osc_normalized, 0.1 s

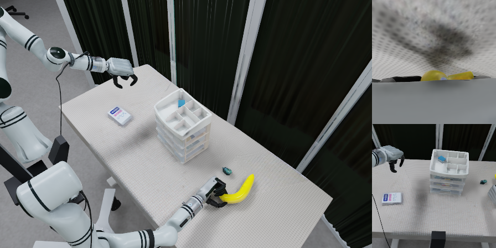R 464 -402 35, 41 -62 -66, 79 61 -8, 30, tips -16 94 116, -34 120 141, -33 83 87, -45 85 69, -60 79 59. L 432 218 247, 0 -1 -100, 94 -34 0, 36, tips -11 93 120, 6 124 147, 14 81 85, 30 85 76, 47 83 69. Camera 79 -583 967, 43 48 -76, 75 -67 0

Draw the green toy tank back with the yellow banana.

[0.000, -0.002, -0.033, -0.001, 0.001, 0.004, 1.00, 0.000, 0.000, 0.000, 0.000, 0.000, 0.000, 0.000, 0.000, 0.000, 0.000, 0.000, 0.000, 0.000, 0.000, 0.000, 0.000, 0.000, 0.000, 0.000, 0.000, 0.000, 0.21, 0.000, 0.000, 0.000, 0.000, 0.000, 0.000, 0.000, 0.000, 0.000, 0.000, 0.000, 0.000, 0.000, 0.000, 0.000]
